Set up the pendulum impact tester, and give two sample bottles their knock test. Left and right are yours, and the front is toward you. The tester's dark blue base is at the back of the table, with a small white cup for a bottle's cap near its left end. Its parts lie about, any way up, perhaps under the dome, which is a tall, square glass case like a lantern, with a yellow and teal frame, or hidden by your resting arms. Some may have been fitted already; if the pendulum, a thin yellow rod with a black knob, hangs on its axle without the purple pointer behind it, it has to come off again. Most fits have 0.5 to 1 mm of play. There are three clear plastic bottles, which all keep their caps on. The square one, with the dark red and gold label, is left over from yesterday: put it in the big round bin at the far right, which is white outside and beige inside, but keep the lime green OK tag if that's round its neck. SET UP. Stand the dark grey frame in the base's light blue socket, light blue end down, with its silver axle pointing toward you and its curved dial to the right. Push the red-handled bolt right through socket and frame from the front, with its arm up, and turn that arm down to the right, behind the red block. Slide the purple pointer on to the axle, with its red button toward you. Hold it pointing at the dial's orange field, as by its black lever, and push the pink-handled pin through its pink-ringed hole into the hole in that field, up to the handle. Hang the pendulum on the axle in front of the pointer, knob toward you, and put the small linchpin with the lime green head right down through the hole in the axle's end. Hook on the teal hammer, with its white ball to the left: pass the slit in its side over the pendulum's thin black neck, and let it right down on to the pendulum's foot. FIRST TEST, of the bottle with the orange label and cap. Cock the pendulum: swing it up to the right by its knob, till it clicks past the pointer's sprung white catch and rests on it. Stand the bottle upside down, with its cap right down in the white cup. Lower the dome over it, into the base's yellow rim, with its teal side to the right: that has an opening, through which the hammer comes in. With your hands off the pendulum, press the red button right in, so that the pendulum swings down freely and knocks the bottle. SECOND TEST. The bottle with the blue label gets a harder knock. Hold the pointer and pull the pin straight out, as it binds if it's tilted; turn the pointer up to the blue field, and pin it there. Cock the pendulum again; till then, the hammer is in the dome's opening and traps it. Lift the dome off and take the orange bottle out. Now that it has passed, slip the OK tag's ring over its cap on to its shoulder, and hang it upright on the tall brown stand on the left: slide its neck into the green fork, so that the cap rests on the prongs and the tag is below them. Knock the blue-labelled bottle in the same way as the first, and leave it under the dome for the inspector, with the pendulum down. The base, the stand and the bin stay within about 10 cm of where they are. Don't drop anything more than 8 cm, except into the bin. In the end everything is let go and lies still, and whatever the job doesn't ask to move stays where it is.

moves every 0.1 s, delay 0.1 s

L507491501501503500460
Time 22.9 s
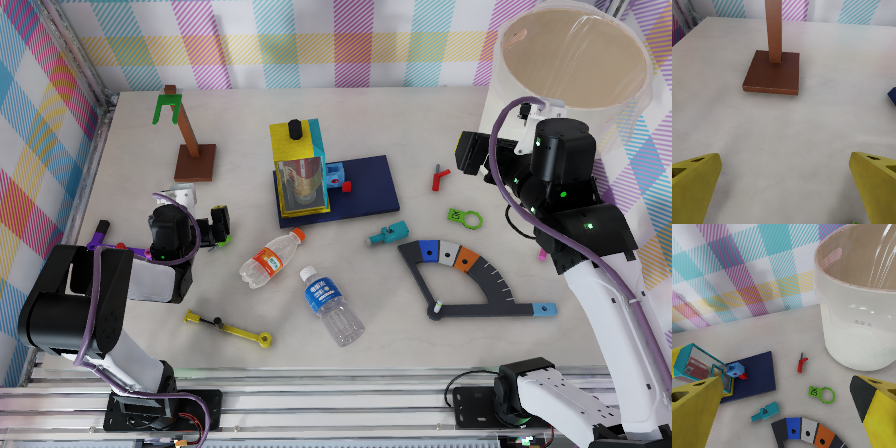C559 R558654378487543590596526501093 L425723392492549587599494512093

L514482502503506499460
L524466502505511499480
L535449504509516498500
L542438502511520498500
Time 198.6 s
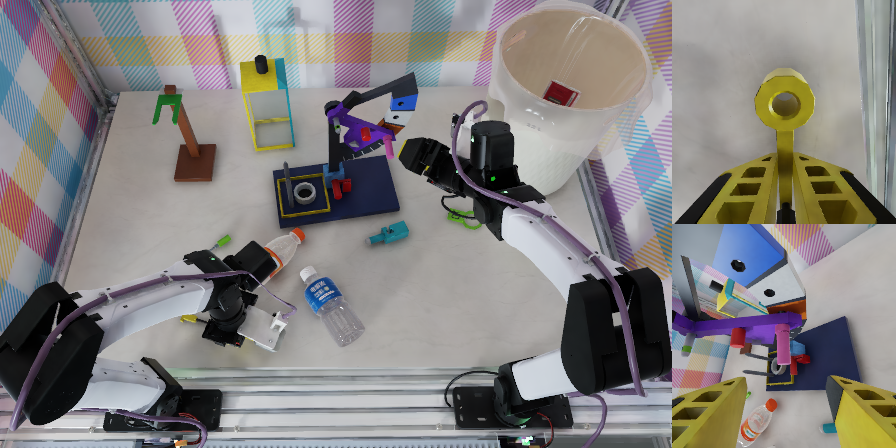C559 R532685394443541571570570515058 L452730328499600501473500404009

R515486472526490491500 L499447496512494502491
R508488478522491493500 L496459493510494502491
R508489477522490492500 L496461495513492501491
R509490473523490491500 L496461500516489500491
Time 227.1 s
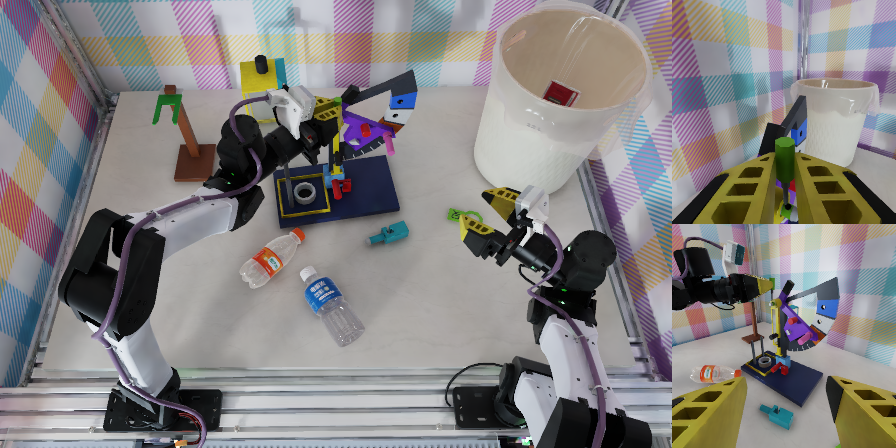C559 R552676363426495567567503574058 L501660406577491563563497423012

L497485500504499495490
L497486500503499496490
L497489500502499497490
L498493501
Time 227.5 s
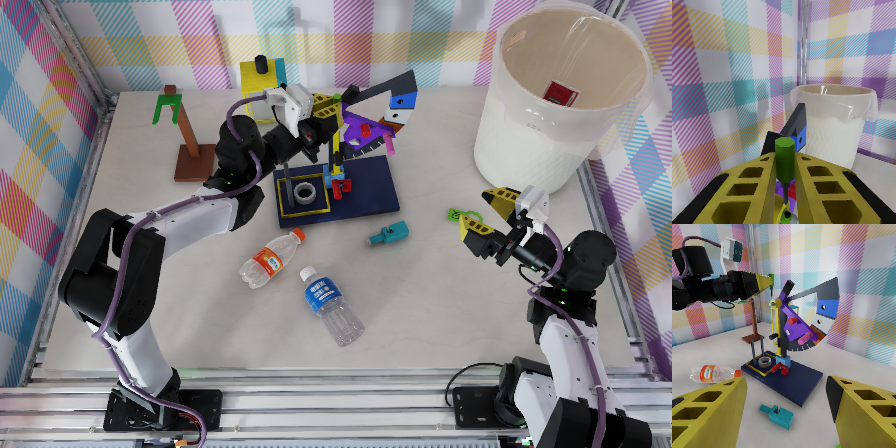C559 R552676363426495567567503574058 L501657405577487563563497422012

L498495501
L499496500
L499497500
L499497500
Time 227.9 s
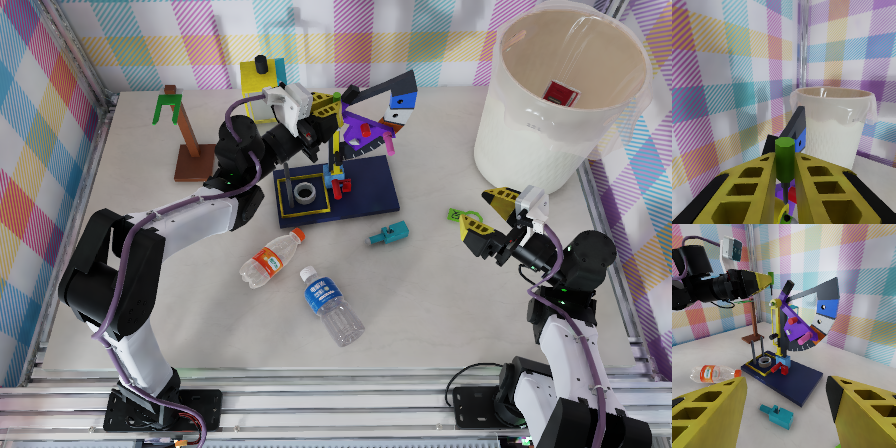C559 R552676363426495567567503574058 L501657405577486563563497422012

L499497500
L499497501
L499497500
L499497501
L499497501
L499497500
L499498500
L499497501
L500500500
L501502499
L501505499
L501508499
L501511499
L502511499
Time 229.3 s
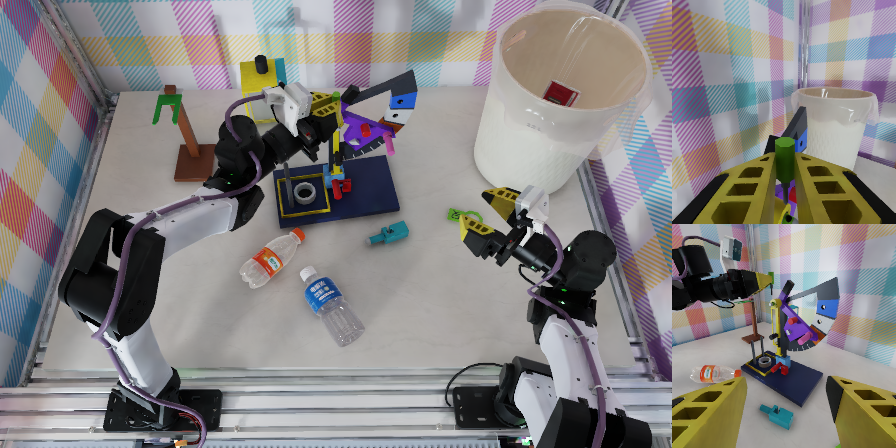C559 R552676363426495567567503574058 L501656405576485563563497423012

L502513499
L502514499
L502515499
L502516500
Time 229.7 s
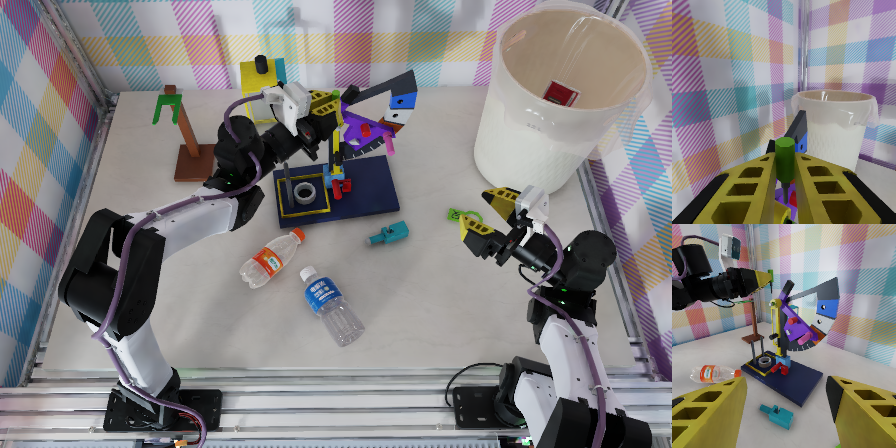C559 R552676363426495567567503574058 L500655405576484563563498423012

L502516500
L502514500
L502511501
L502508501
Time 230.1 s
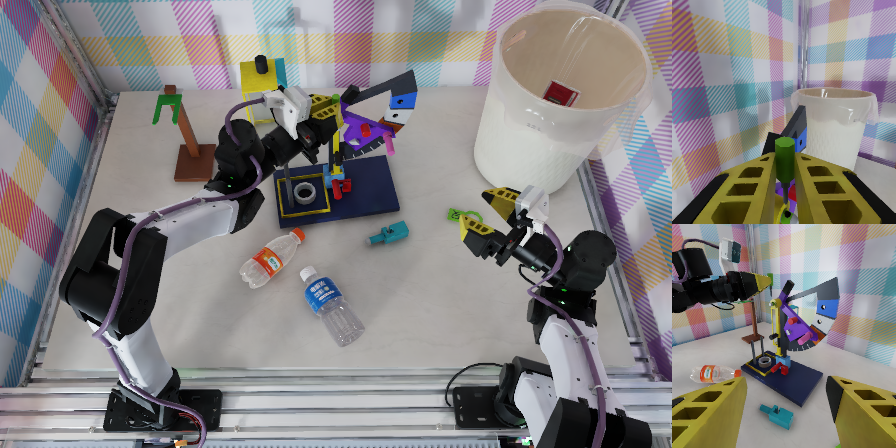C559 R552676363426495567567503574058 L501658405576485563563497423012

L501503500
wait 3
L500503500
L500506500
L500506500
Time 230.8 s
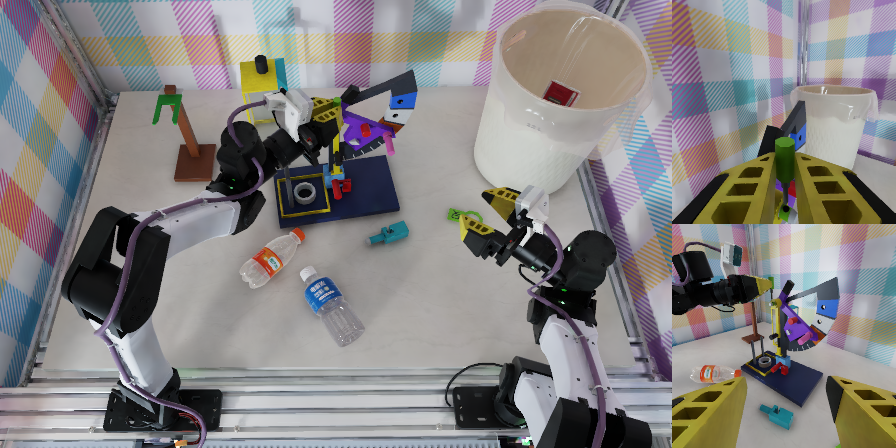C559 R552676363426495567567503574058 L501660405576485563563497423012

L501507501
L501507501
L500505501
L500504500
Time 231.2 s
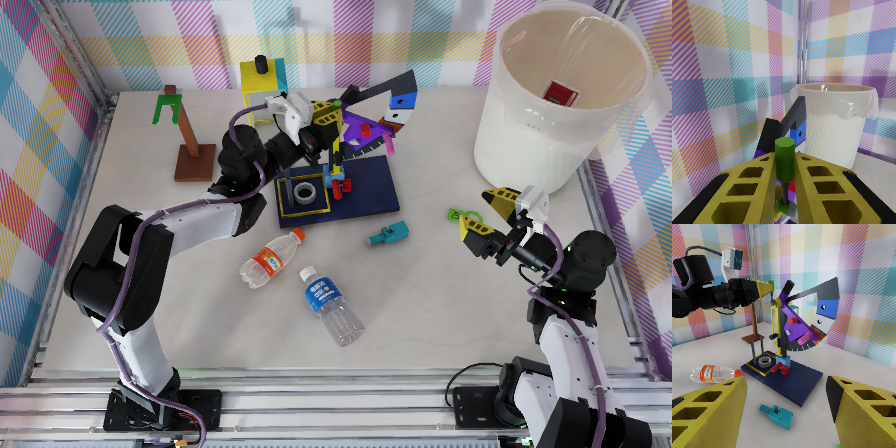C559 R552676363426495567567503574058 L501662405576486563563497423012

hold
hold
hold
hold
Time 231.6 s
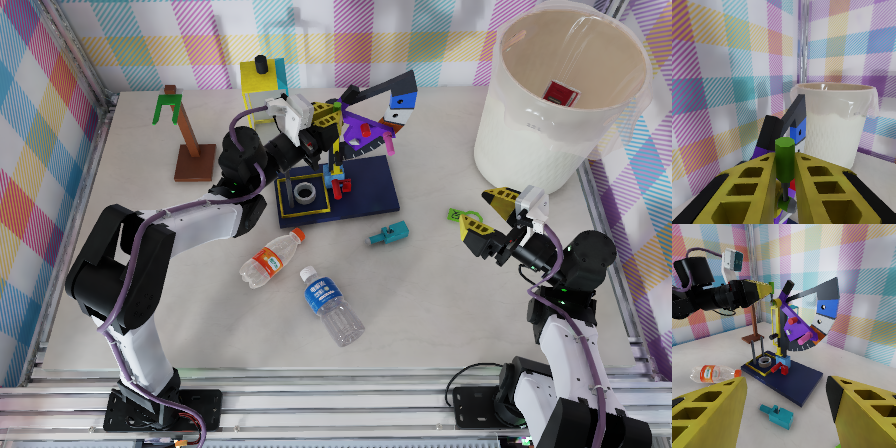C559 R552676363426495567567503574058 L501662405576485563563497423012

hold
L500504501
L500507501
L500509500
L500510500
L499507500
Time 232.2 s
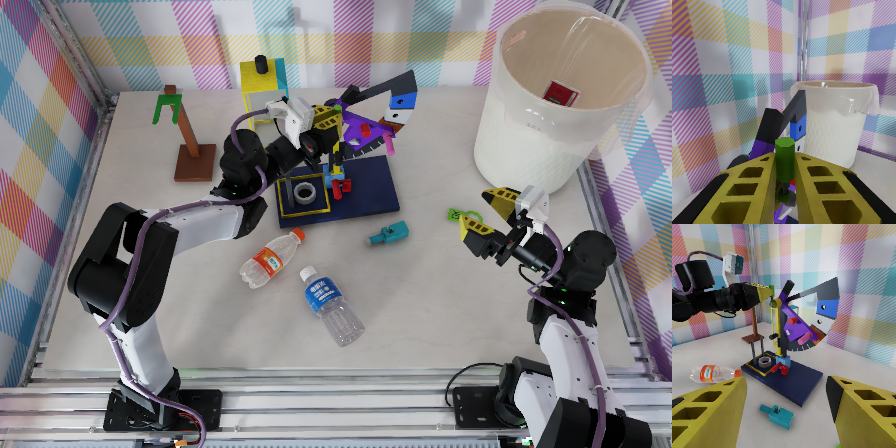C559 R552676363426495567567503574058 L501665405576486563563496423012

L499502500
hold
hold
hold
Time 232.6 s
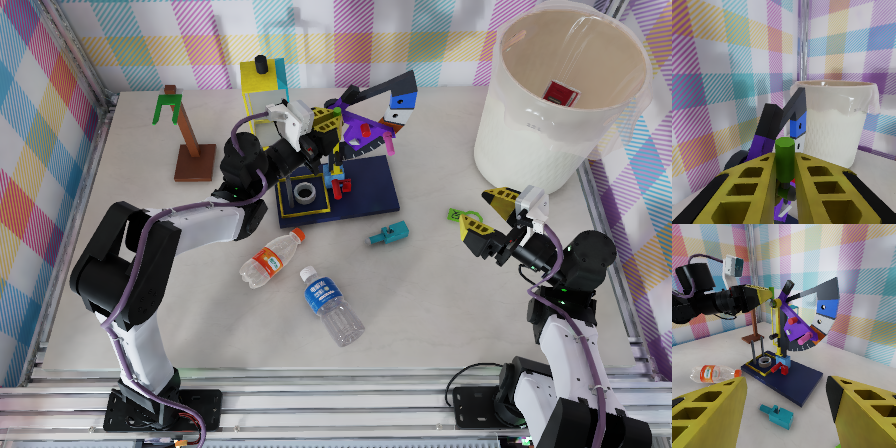C559 R552676363426495567567503574058 L501665405576485563563497423012

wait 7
L500501501500500501540
L500501500499500501540
L500501500499500501527
hold
hold
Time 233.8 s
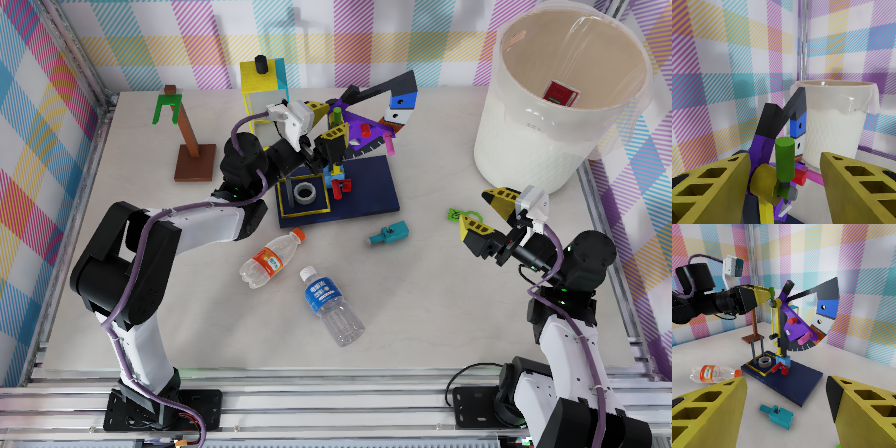C559 R552676363426495567567503574058 L501665405576486563563497423050

hold
hold
hold
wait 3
L500497500
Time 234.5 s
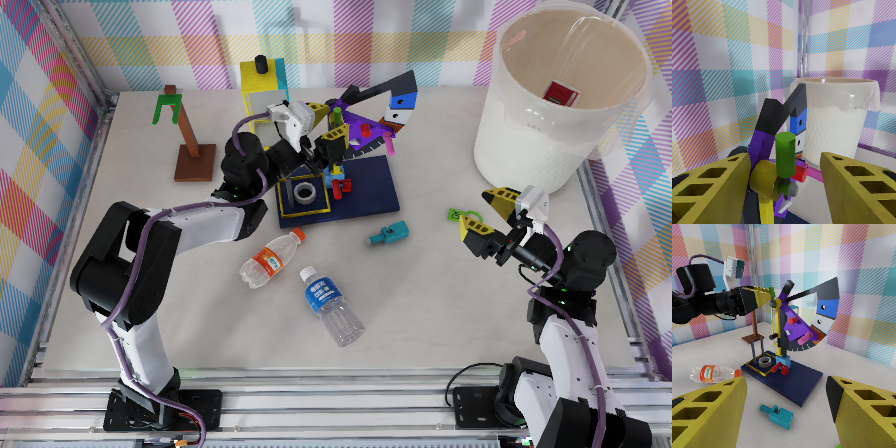C559 R552676363426495567567503574058 L501667405577487563563496423050

L500497500
L500496500
L500496500
L500496500
L500496500
L500496500
L500497500
L500497500
R498504502500497497491 L494498495
R496509504499495494491 L488499490
R493516508498490488495 L482501484
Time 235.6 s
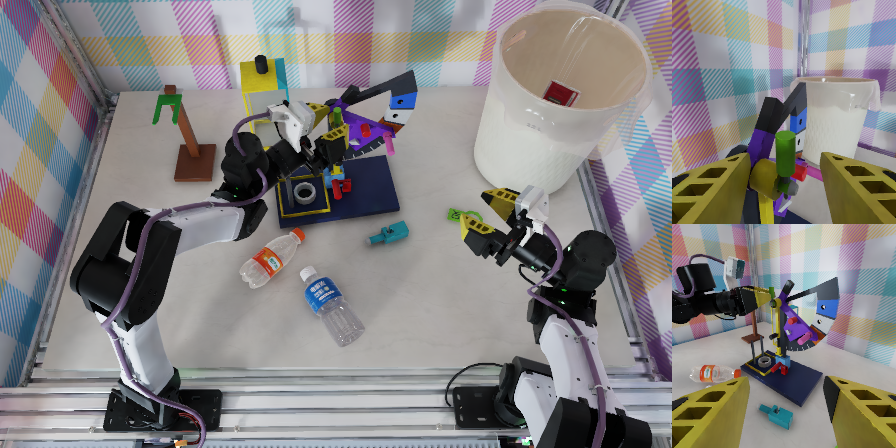C559 R552677363425496566566501575050 L501668404577488563563496423050

R491520510498487484500 L477499478
R487524510498484482500 L473493477504500498500
R485531507496482481500 L473490476506501497500
R484533505496481480500 L482487482506502497500
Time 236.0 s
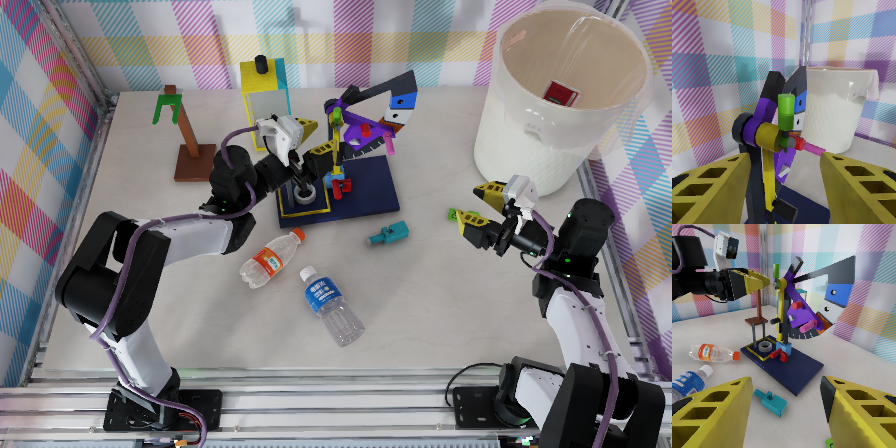C559 R551683369419510557557494582050 L494672399576492565565495424050

R484534503495480480500 L490486487506502497500
R484536500495480480500 L496486492505502497500
R484537499494480480500 L497487492505502497500
R486537499494481479500 L497488492504502497500
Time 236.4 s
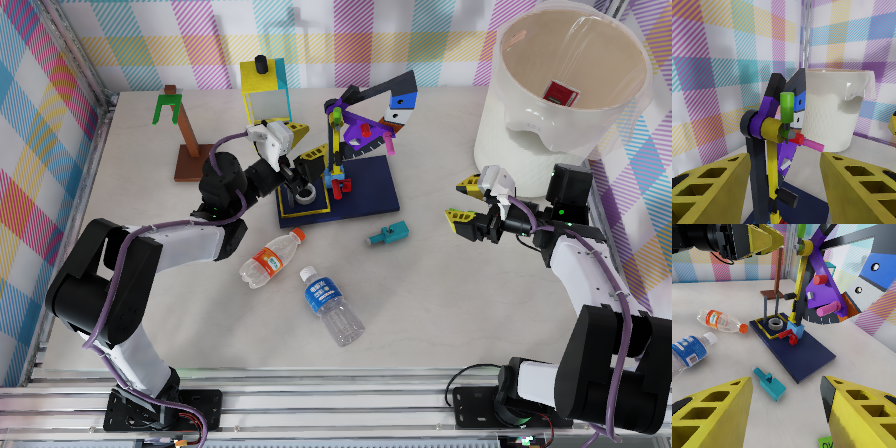C559 R547691374413528540539488591050 L492671398576491565565495424050

R487536499494482479500 L497488492504502497500
R488535498494482479500 L497489494504501498500
R489534498493482479500 L497492497502501498500
R490533498493482479500 L498497499
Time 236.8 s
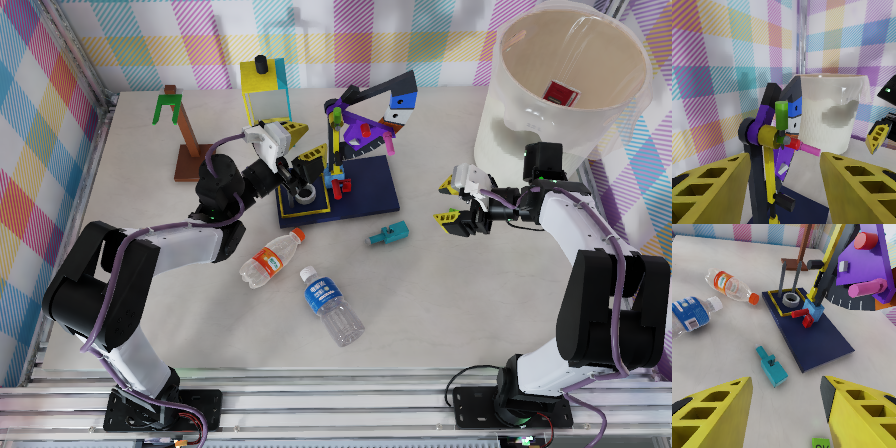C559 R543700378415547525519484597050 L492668396576486563563498423050

R490533498492482479500
R491533497492482478500 L500503500
R491533498491482478500 L500502501
R493533497490482478500 L500502501
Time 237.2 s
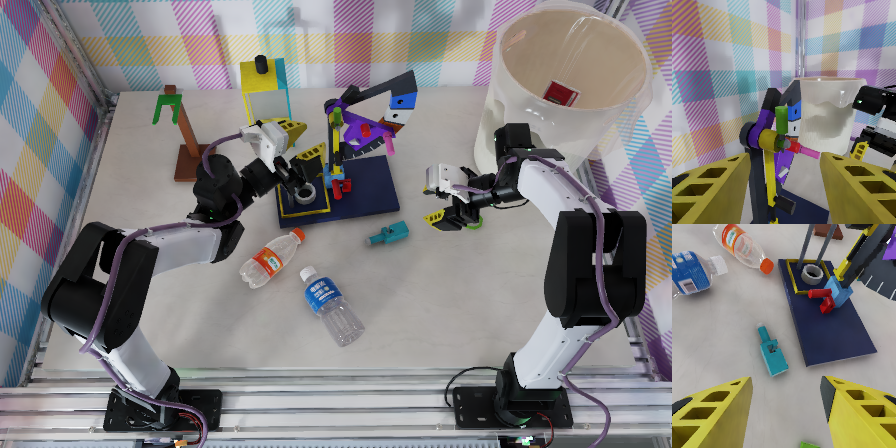C559 R540709382424564509499484599050 L491668396577486563563497422050

R495531495490483480500 L500502501
R498525491490487484500
R499521488490489486500 L500502501
R500518489491490487500
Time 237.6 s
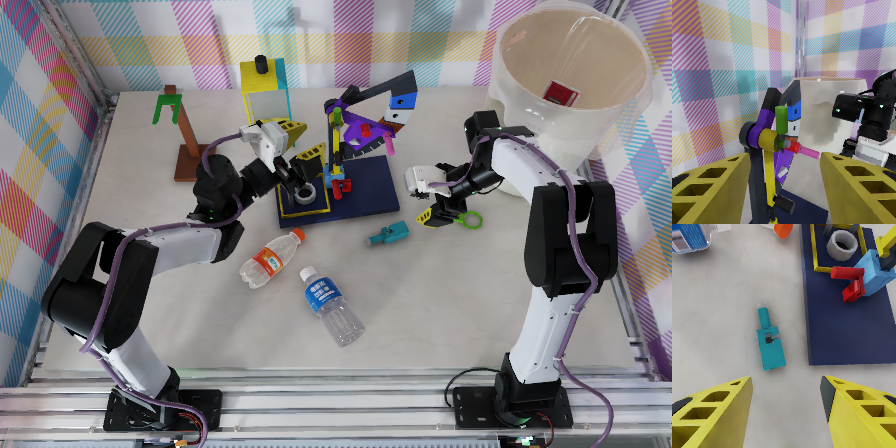C559 R538716385435576498483488598050 L491668396577486563563497422050

R499516490491491489500
R499516489491492490500
R500513487491493492500
R500512487491493492500
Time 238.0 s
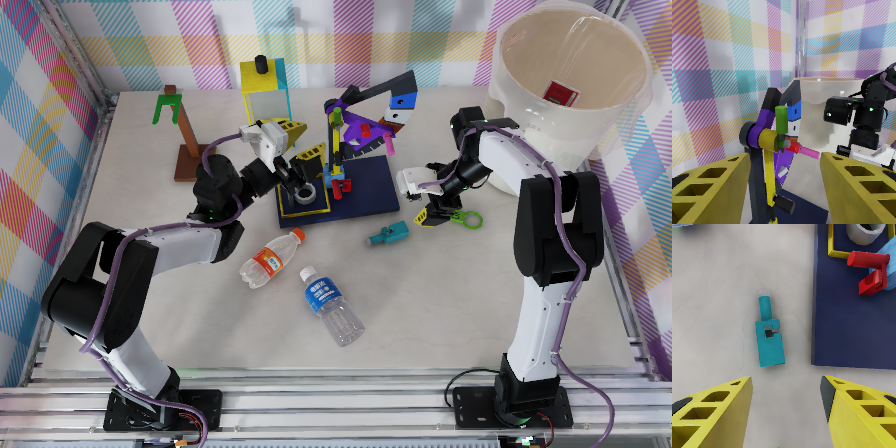C559 R537719387443582493476491597050 L491668396577486563563497422050

R499512488491493492500
R499513489491493492500
R499512487490494493500
R501509485491496495500
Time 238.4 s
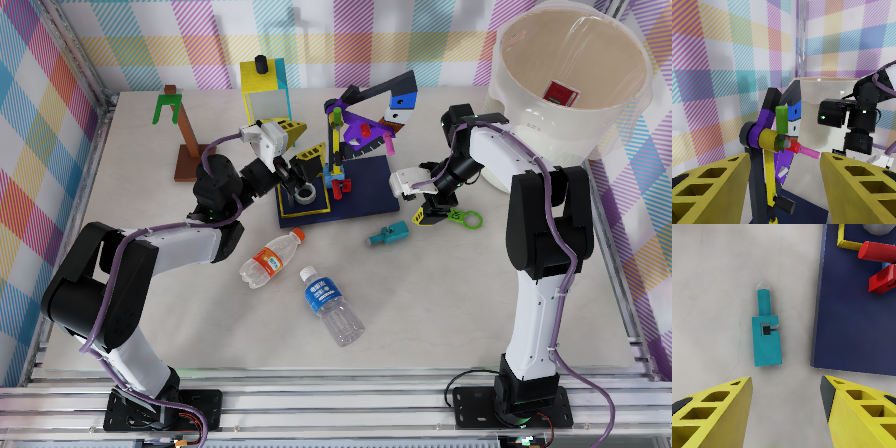C559 R536721388448585490471493595050 L491668396577486563563497422050

R502507484491497496500
R502505484491497497500
R501505484492497497500
R501505485492497498500
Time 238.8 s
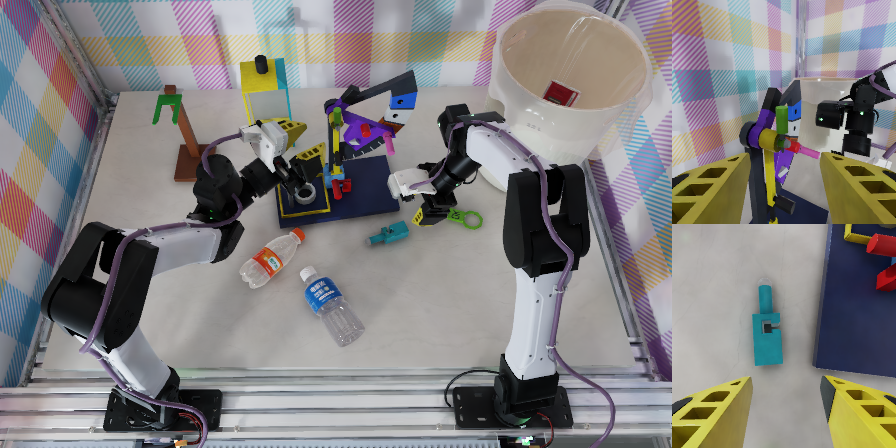C559 R536722388450586489469495595050 L491668396577486563563497422050

R501504486492498498500
R501503489494499499500
R501501493496500499500
R500499496
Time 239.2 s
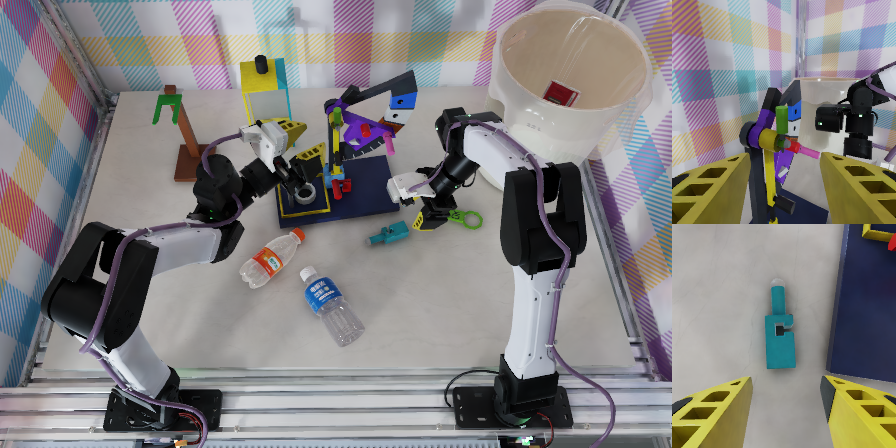C559 R537723385451585483468501595050 L491668396577486563563497422050

R500499498
hold
hold
hold
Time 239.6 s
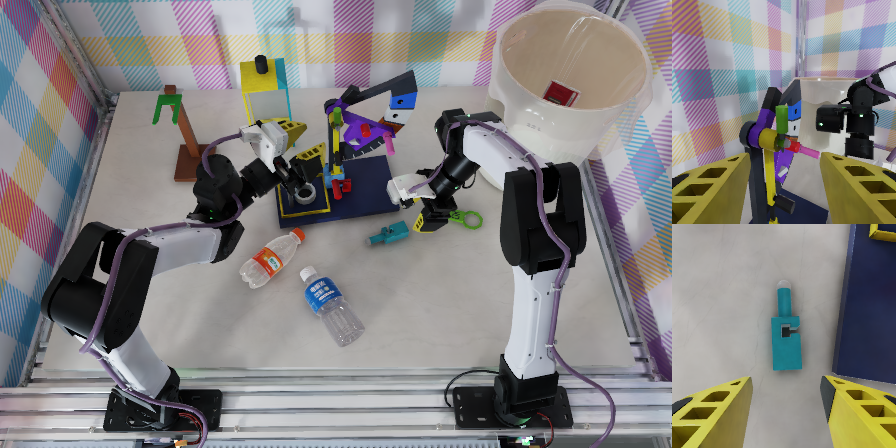C559 R537723384451585482468502595050 L491668396577486563563497422050

hold
R496507500
R491515498
R489520497
R489525497
R493521499
R494519501501503499500
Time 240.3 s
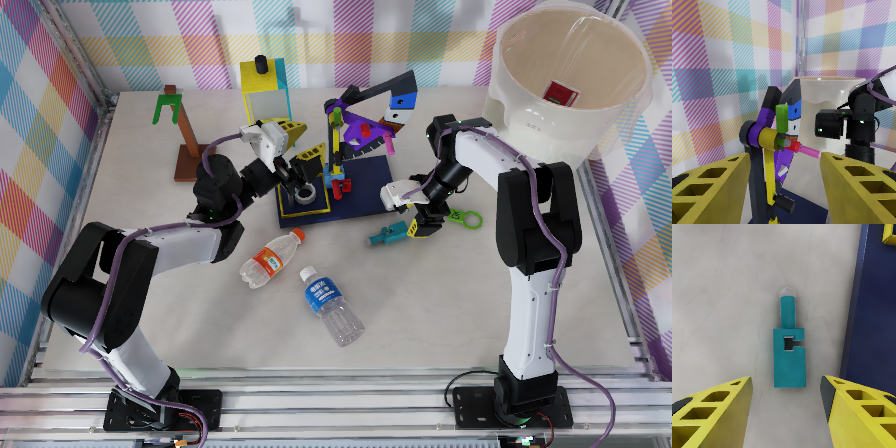C559 R533727382452585480466503594050 L491668396577486563563497422050

R494517502502503500500
R495515501501503500500
R496515501
R496515501
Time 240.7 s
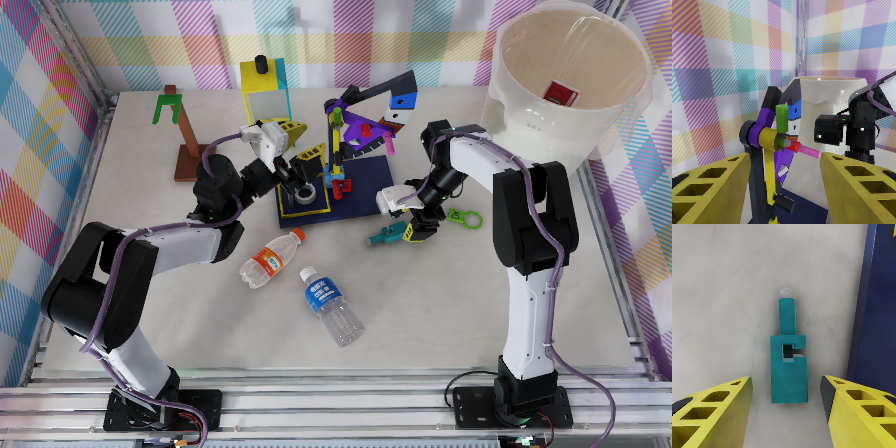C559 R532729382452586481466502594050 L491668396577486563563497422050

R496516500
R495517499
R495516499
R496516499
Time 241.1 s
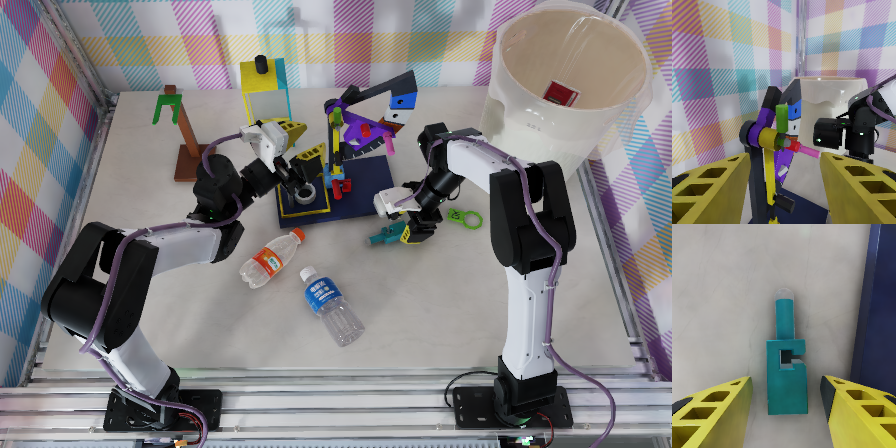C559 R531731382452586481466502594050 L491668396577486563563497422050

R497513500
R498511500
R499509501
R499509500
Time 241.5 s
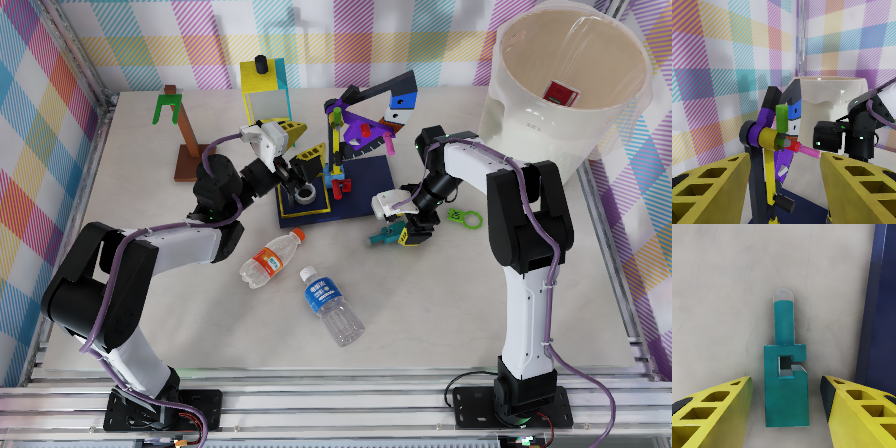C559 R530733382452586482467501594050 L491668396577486563563497422050

R500509499
R500509499
R500507500
R499504501
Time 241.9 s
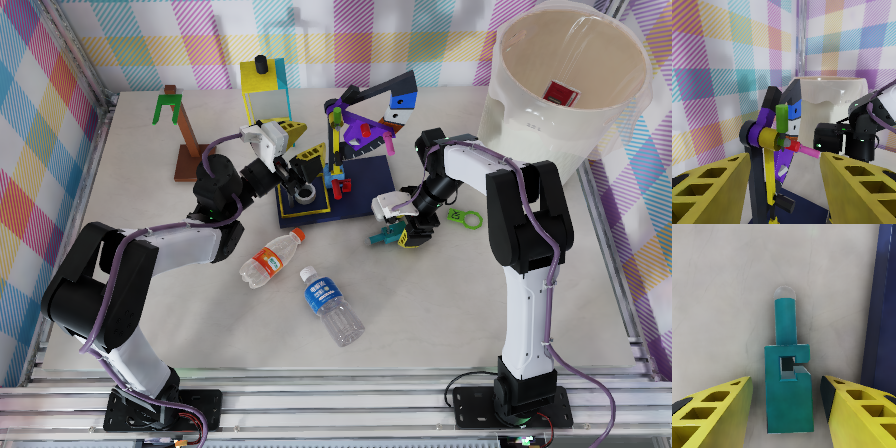C559 R530734381452586482468502595050 L491668396577486563563497422050

R499501501
hold
hold
hold
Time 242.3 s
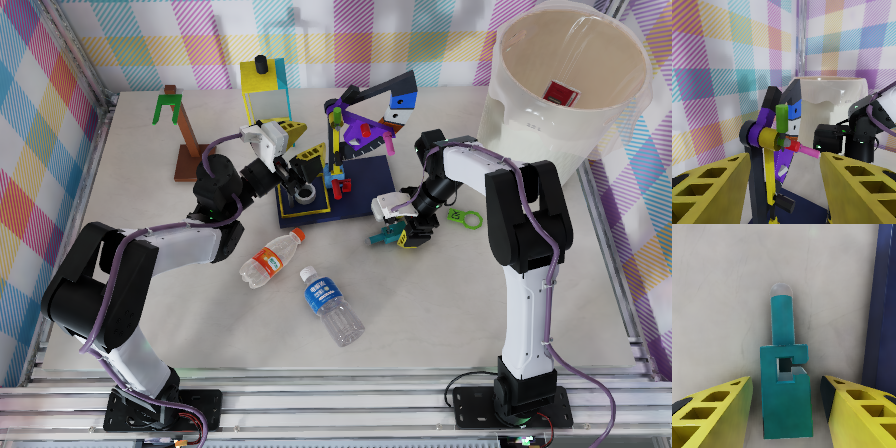C559 R530735382452586483468502595049 L491668396577486563563497422050

R500499500500500500460
R500499500500500500460
R500499500500500500472
R500499500500499500472
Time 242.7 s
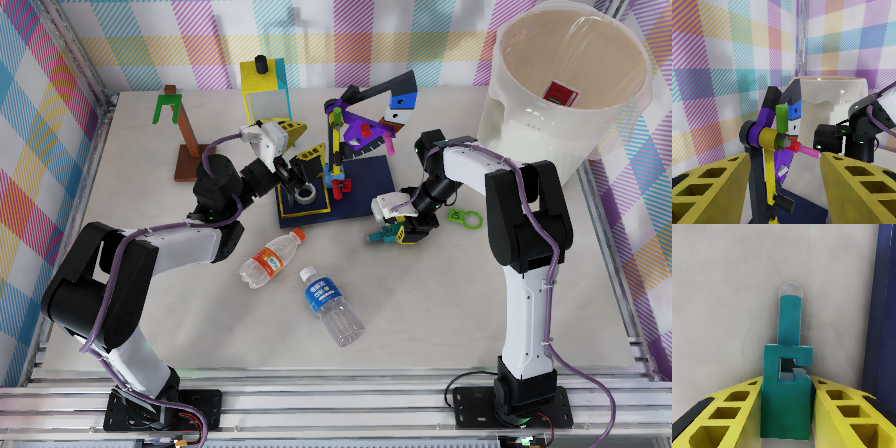C559 R530735382452586483469502595029 L491668396577486563563497422050

R500499500500499500472
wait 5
R500488500 L495500486502497502500
R500478499 L489500473504494505500
R501467499 L485502459508490509500
R502458500 L483496454512486512500
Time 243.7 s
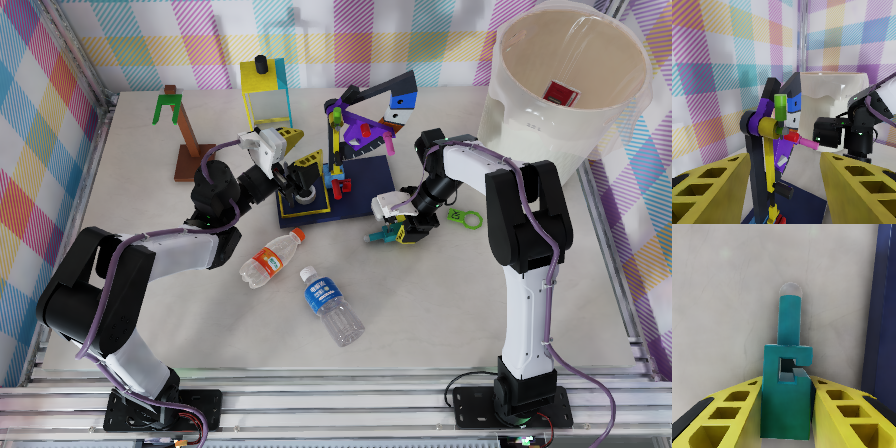C559 R530733382452586481469503595029 L488671391575490566566499425050

R503461499502500500490 L490494465512489510500
R510457497502507501490 L494499474511487513500
R517453496502513501490 L495507481509484516500
R512449496503520504490 L499511482509482520500
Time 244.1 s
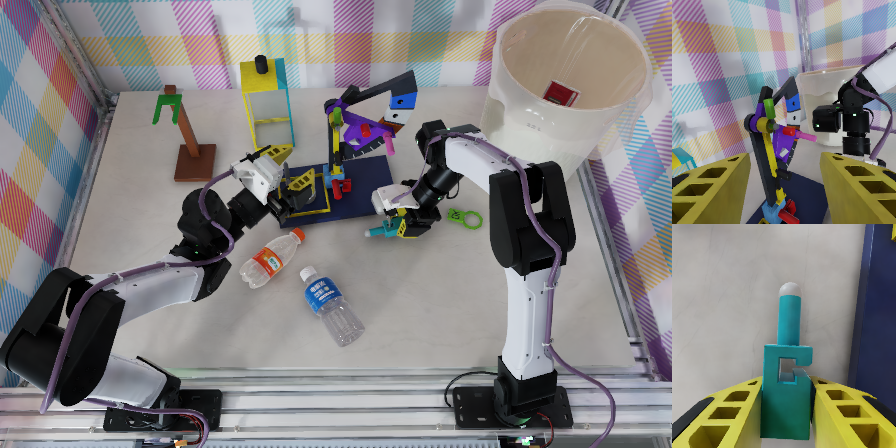C559 R530726381452586482470503595029 L486669381569489572572515433050

R505449494503525507490 L499508485510481521500
R492450493502525511490 L499506491510481522500
R480449498504523515490 L498507493508481522500
R478455504505518515490 L497505495507484519500
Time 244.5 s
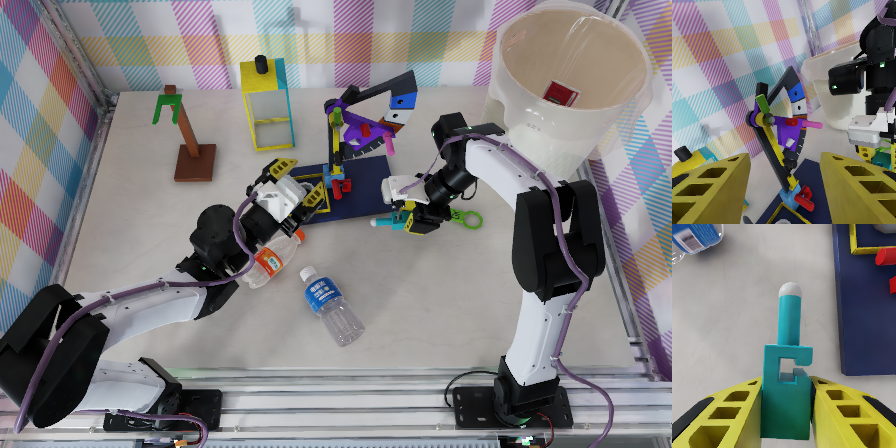C559 R532714378447585494492502600029 L489671377560495580576536445050

R469458502502509513490 L496501495507486517500
R461460500500501512490 L496495494507487516500
R459460500499496511490 L498491493508488515500
R462465499498493509490 L500487490509488517500
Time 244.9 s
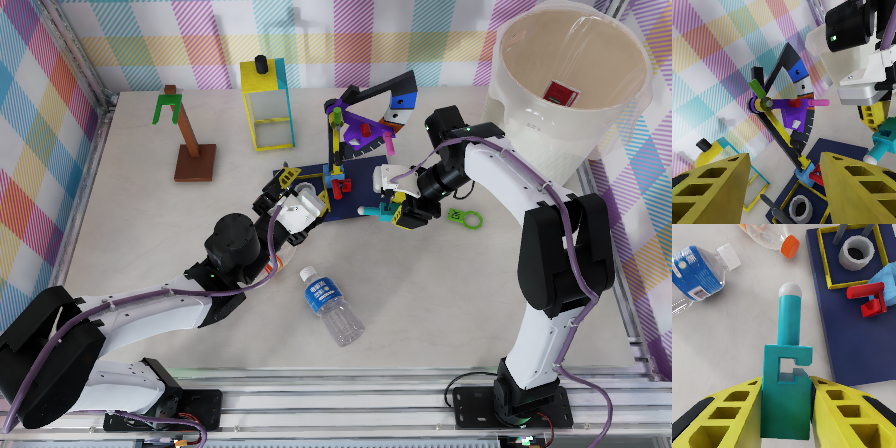C559 R522705378441580497495500600029 L490675376552502585573551454050

R469477496494491506490 L499485489510487519500
R481487494494494504490 L498484486510486522500
R490490494495497503490 L496484485510485523500
R496489494498499504490 L493484484510485524500
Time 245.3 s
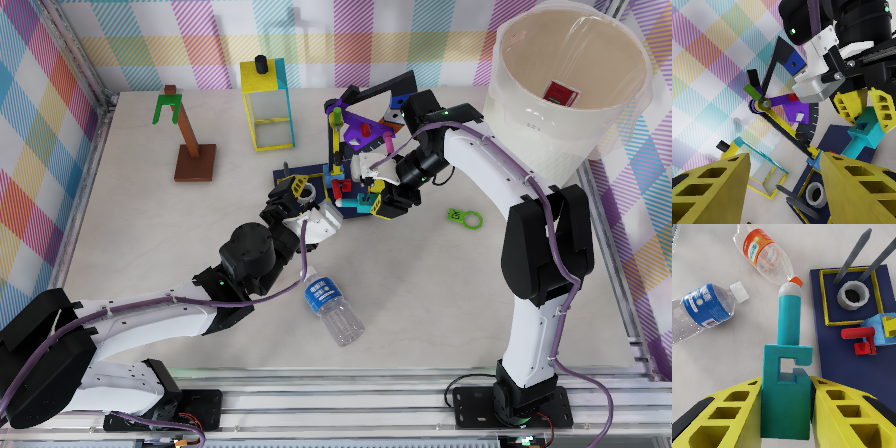C559 R516702377440579489489505599029 L492674372544505590563569465050

R496487498500499505490 L491485484509485525500
R495487500501499505490 L489485483509485525500
R495487500501499505490 L488484482508486525500
R495488501502499505490 L489486482508486525500
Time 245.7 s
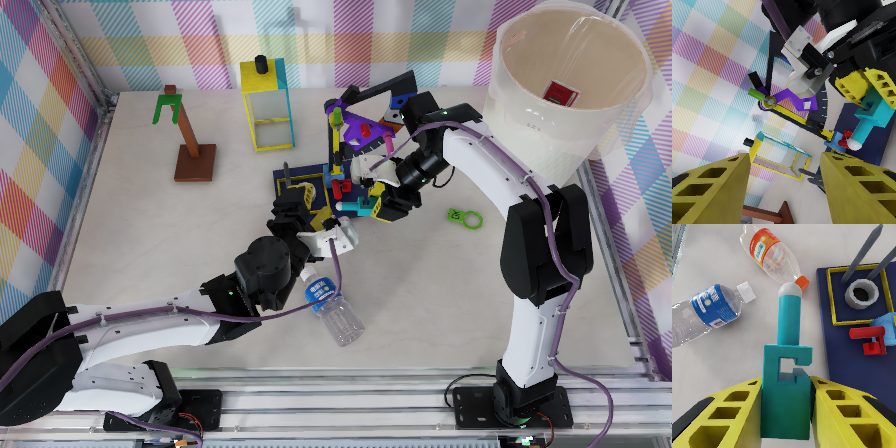C559 R515701376440579488488507599029 L492673367532508594546586477050

R497491501502499504490 L489487482508486526500
R498493501 L494493486507486526500
R499494501 L499499490507486526500
R500495502 L508513497506487527500
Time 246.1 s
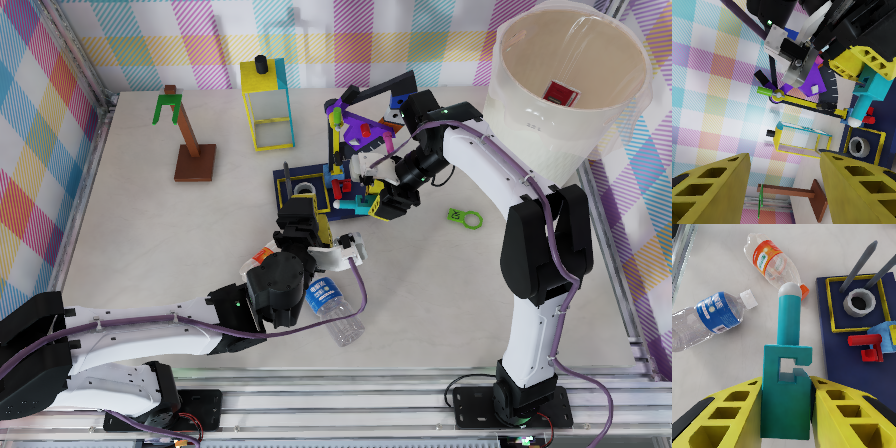C559 R514700376437577487487506599029 L492671363521508598525596487050

R501496502 L516524501505488526500
R501497502 L513516501505490518500
R501497501 L512512502505492510500
R500497501 L511507503506494504500
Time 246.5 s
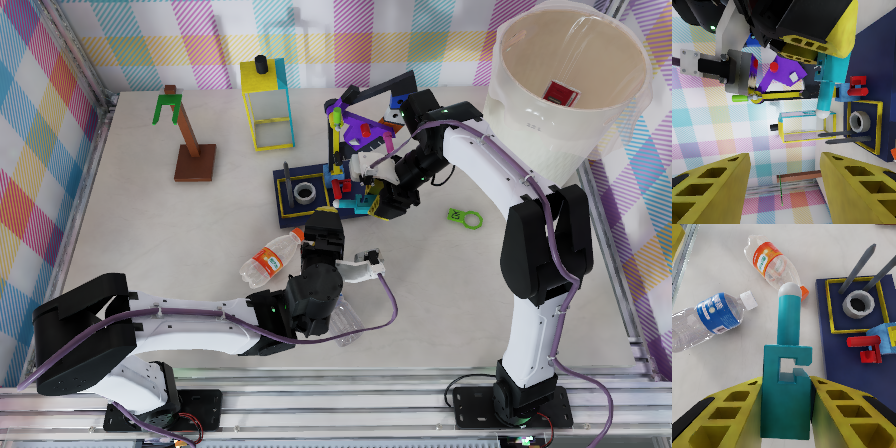C559 R514700376437577487487506599029 L496683364510510599497599490050

R500497501 L513510504505495503500
R500497501 L512511503504496502500
R500497501 L509504502504496500500
R500498501 L506500501504497498500
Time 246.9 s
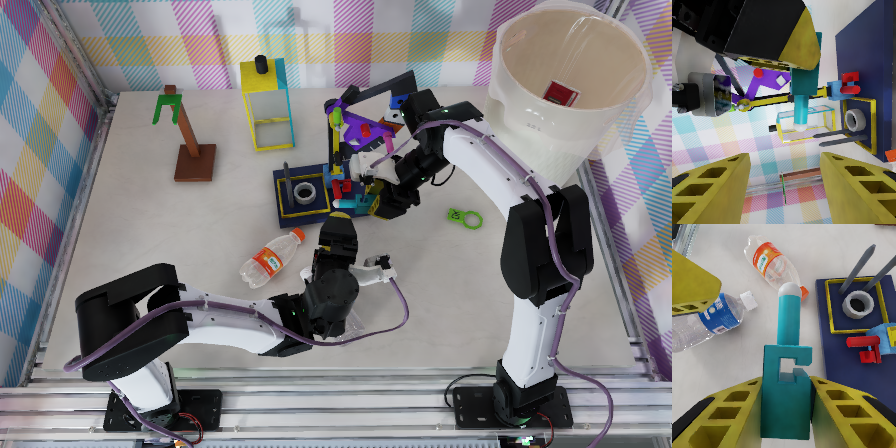C559 R514700376437577487487505599029 L500690366506509599489599492050

L505500501504497498500
L504501500503497498500
L503502500503497498500
L503501500502498498500
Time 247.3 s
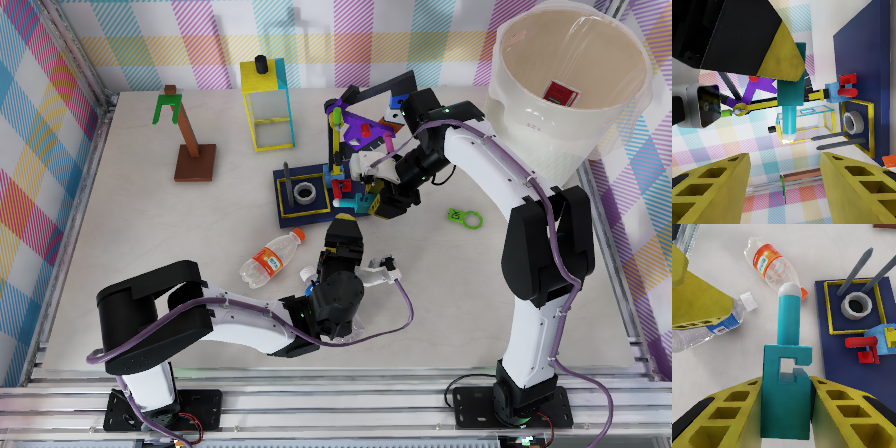C559 R514699376437577488487505599029 L501693367505508600488599493050

L502501501502498498500
L503502500502498498500
L503501500502498498500
L503499499502498498500
